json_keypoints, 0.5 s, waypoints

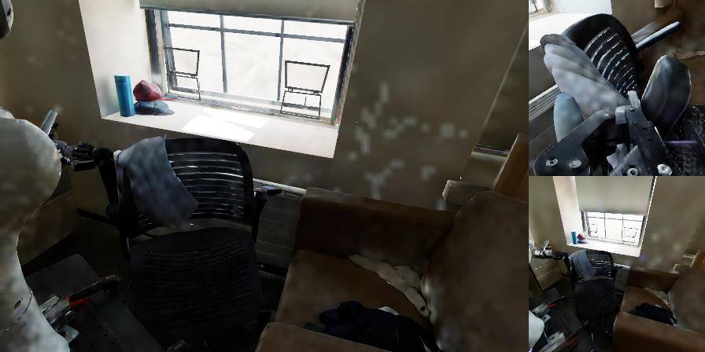R 388 469 384, 85 -47 -25, -51 -85 -12, 27. Camera 17 -418 807, 71 53 -47, 62 -78 7
{"arm": {"points": [286.4, 525.4, 414.1, 400.1, 489.2, 387.4, 376.4, 449.3, 381.6]}}

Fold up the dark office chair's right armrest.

{"arm": {"points": [315.7, 575.1, 409.0, 415.0, 515.6, 375.8, 404.0, 499.0, 379.0]}}
